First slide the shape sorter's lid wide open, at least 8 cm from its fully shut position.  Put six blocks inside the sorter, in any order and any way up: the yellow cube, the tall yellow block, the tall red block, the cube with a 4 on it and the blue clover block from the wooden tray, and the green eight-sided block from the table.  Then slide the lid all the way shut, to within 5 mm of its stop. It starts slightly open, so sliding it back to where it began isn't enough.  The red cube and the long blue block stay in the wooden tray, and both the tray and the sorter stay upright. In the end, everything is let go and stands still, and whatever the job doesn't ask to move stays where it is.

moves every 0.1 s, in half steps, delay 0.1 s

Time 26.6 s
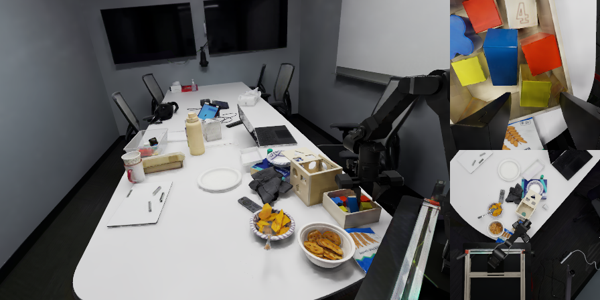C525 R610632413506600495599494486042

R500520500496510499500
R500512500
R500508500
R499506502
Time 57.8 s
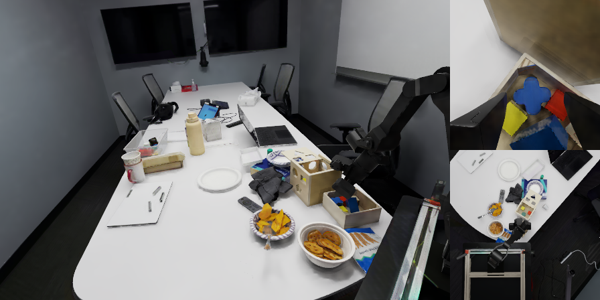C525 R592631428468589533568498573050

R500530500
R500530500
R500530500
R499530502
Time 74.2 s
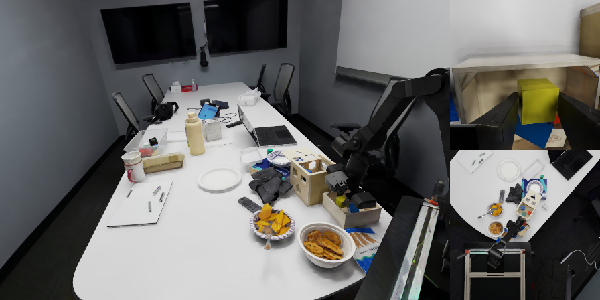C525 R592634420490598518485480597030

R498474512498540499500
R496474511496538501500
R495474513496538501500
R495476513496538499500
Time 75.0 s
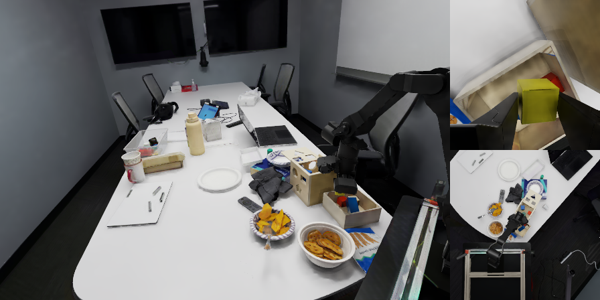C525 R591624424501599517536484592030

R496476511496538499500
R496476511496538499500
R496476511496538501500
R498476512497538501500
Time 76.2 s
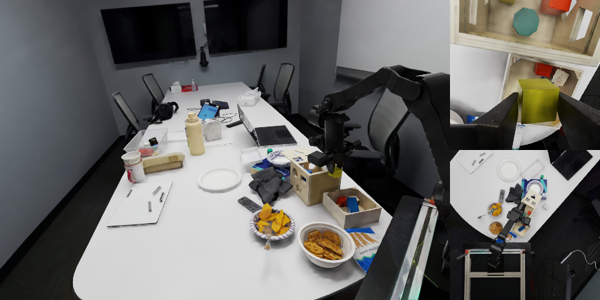C525 R589610431511599503591488539030

R497480508496532501500
R495484507498528499500
R499492504500516500500
hold
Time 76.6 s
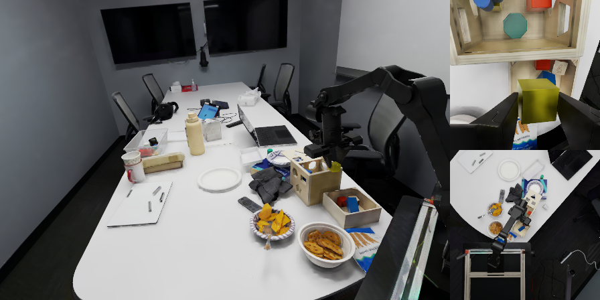C525 R588606433513599499597488519030

hold
hold
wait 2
R497498508
R491498526500498500500
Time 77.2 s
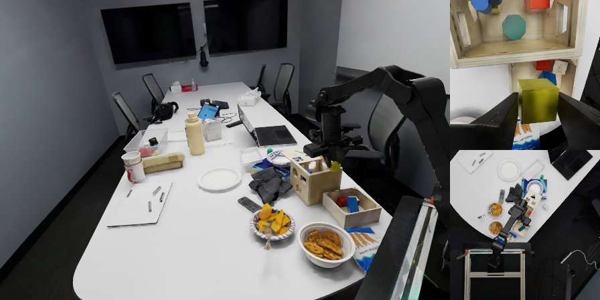C525 R588606433512599499598488518029

R484498547499496502500
R477500560
R478502558499496504500
R484504547
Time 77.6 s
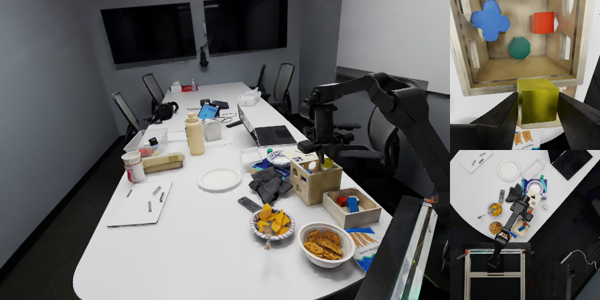C525 R585606442511599499597489520029

R492506529
R495502513
hold
hold
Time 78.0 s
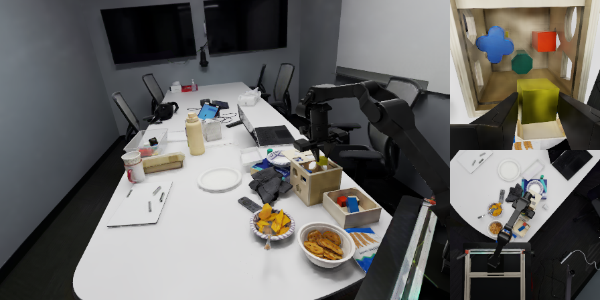C525 R583608448511599498597490521029

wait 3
R498510499
R500524500
R500532500
R501530503
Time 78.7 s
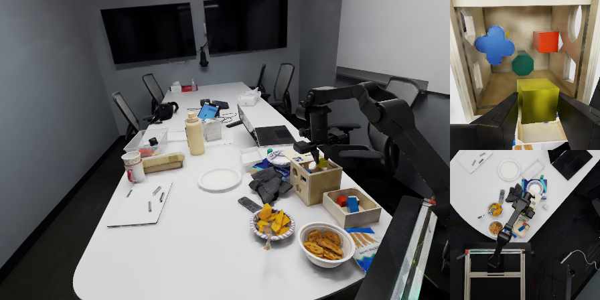C525 R583610447511599498597490521029

R500530500
R500528500
R500532500
R500532500
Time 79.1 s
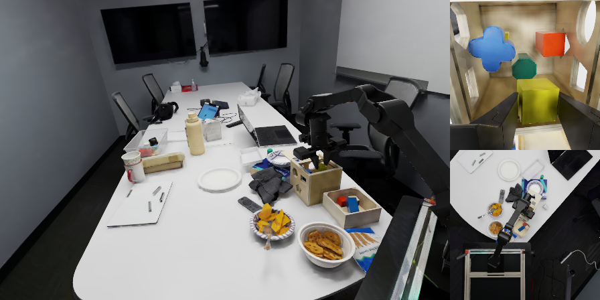C525 R583616448511599498597490521029

R500520500
R500518500
R501522503
R500530500
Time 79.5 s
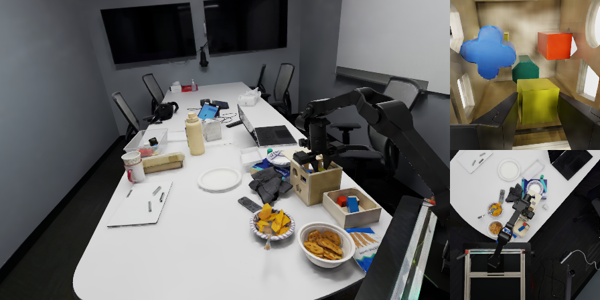C525 R583621448511599498597490521029

R500530500
R502530501
R502526501
R502518501
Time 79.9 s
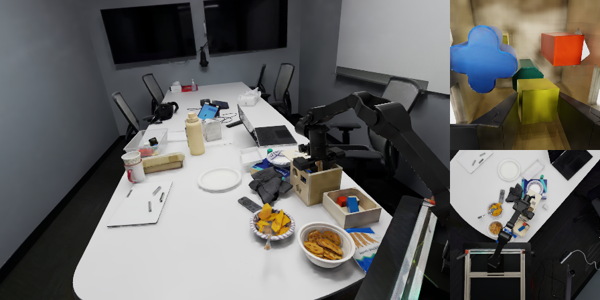C525 R583627447511599498597490521029

R500512500
R500508500
R500504500
R500502500499500502514
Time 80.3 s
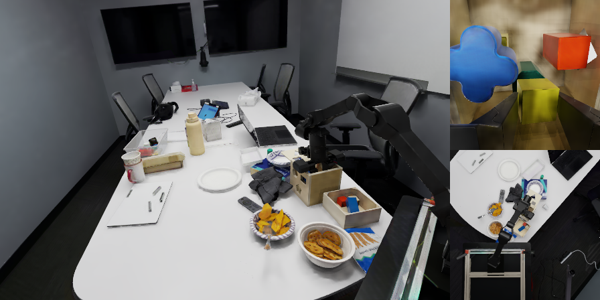C525 R583629448511599498597490521029

R500502500499500502512
R501502498500500500507
R500500500
R500500500
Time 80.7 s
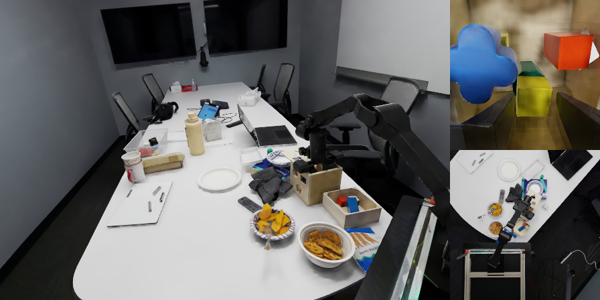C525 R583630447510599498597491521039

hold
hold
hold
R500488500
R500476500
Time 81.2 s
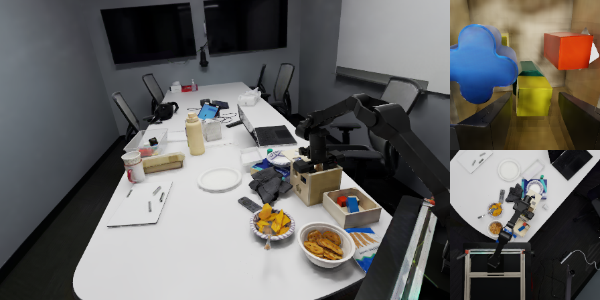C525 R583629447510599498597491521040

R500468500
R500468500
R500470500
R499470502
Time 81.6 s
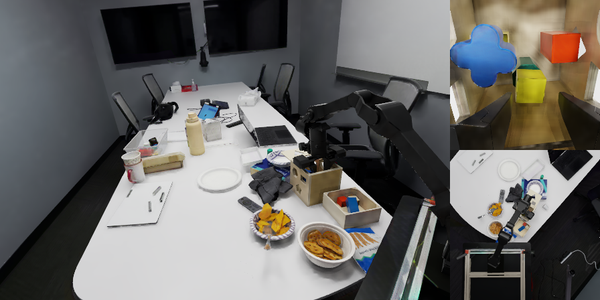C525 R583624447510599498597491521040

R501470498
R500470500
R499470502
R500470500
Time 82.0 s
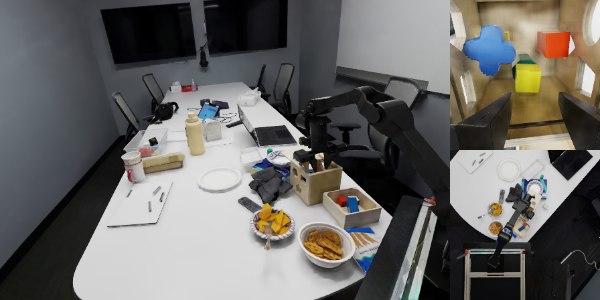C525 R583618447510599498597491521040

R500470500
R500468500
R500468500
R500468500
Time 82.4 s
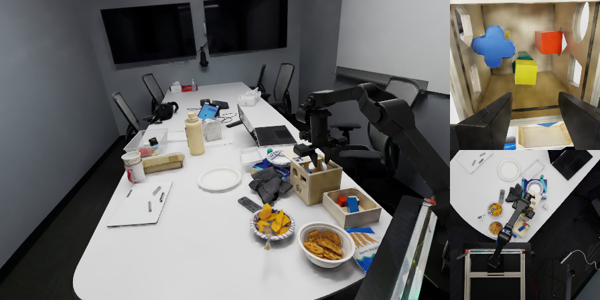C525 R583612447510599498597491521040

R500480500
R500494500
hold
hold
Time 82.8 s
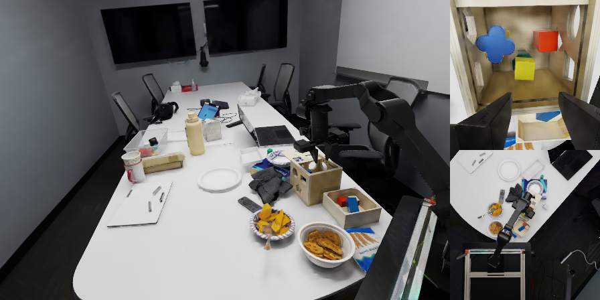C525 R583609447510599498597491521040

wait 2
R502500501
R505498498502504501500
R513500494504508499500
R520500490505512498500
R530500487507516498500
R534504480508518496500
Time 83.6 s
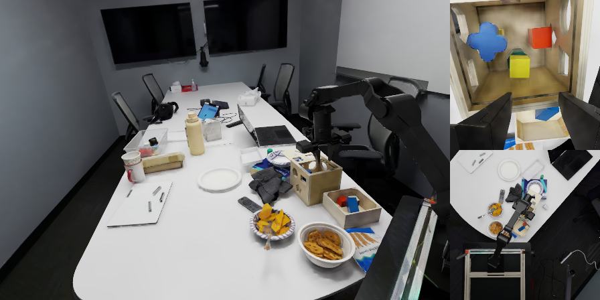C525 R586609446511599500598490515040

R539506473510520497500
R541506468510522497500
R541510461510524497500
R544512458510524495500
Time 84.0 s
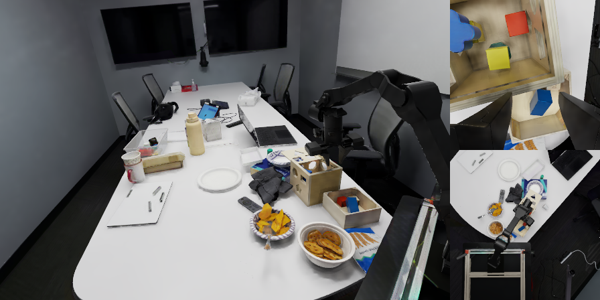C525 R593609440513599505599487501040

R544514452510524495500
R543514449511524498500
R539514450511522498500
R534516450509520499500
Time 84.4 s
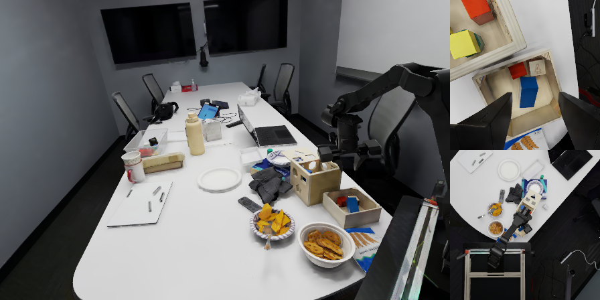C525 R602612430517598509597485483040

R531514454507516498500
R526512460507514498500
R519510471505510498500
R510506482504506499500
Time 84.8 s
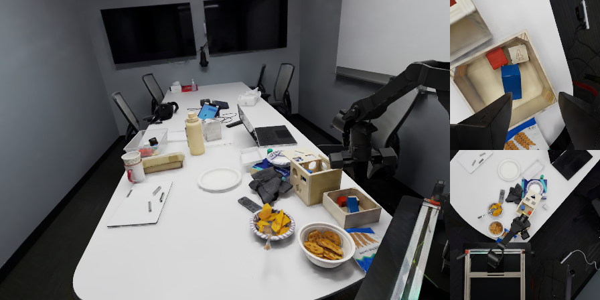C525 R608614422519597513595485472040

R505502493
hold
hold
hold
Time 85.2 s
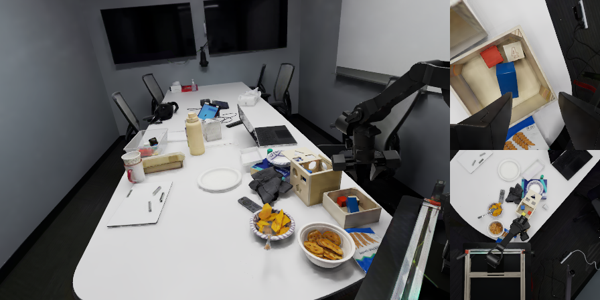C525 R609615420520597514594485470040

hold
R500512500499490510460
R501524498497480522460
R501520498498484518476
R499518497499484516500
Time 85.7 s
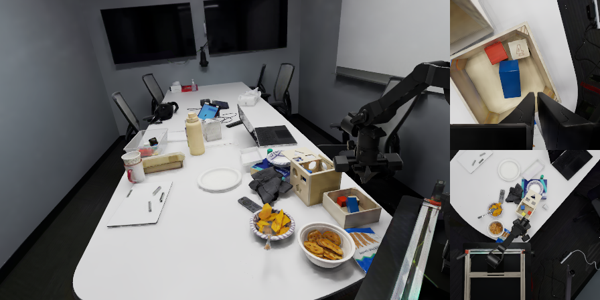C525 R609617420510599514597493477001

R499524497499478521500
R500518500500482517500
R499520497499482516500
R499526497497480520500
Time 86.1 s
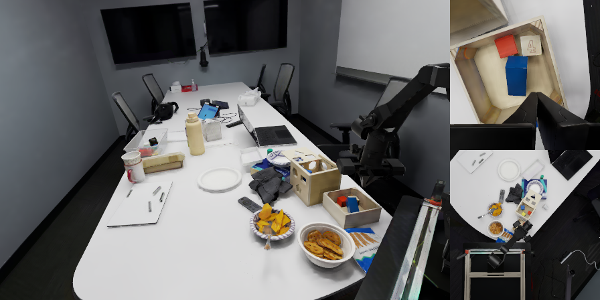C525 R609621420497599514599505489000

R501520498498484518500
R500520500498484518500
R501524498497480520500
R501518498499484516500
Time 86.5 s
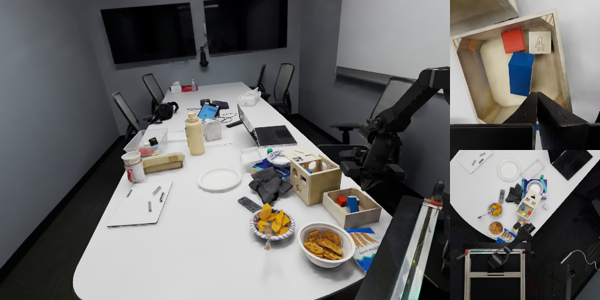C525 R609625419482598511598518499000

R498518499500490511500
R497524501499494508500
R500530500499494508500
R500530500500492506500
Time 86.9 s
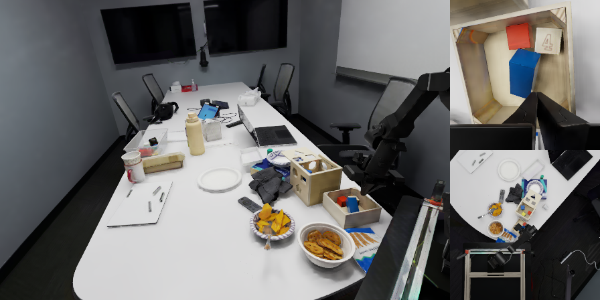C525 R609630419474596509596526507000

R500530500500492506500
R500530500499492508500
R499522502500494506500
R497524501
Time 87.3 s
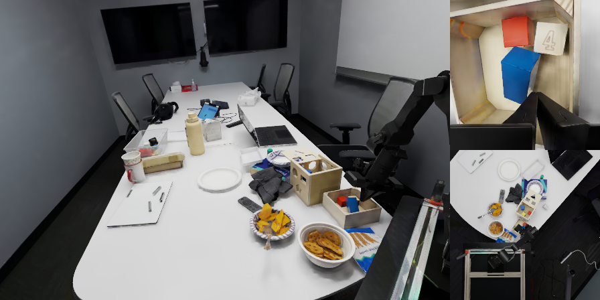C525 R609636419468595507595531511000

R499528502
R499530502
R498528499
R496518499
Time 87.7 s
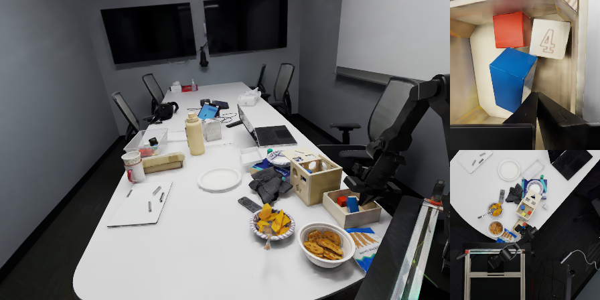C525 R609641419468594507594531512000

R494508500
R491502501
R489500500
R489500500
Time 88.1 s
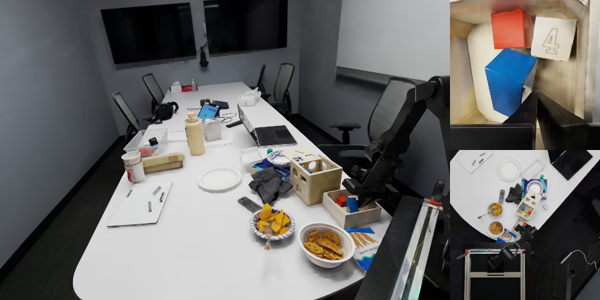C525 R608643419468594507594531513000

R489500500
R492500499
R494500500
R502500501
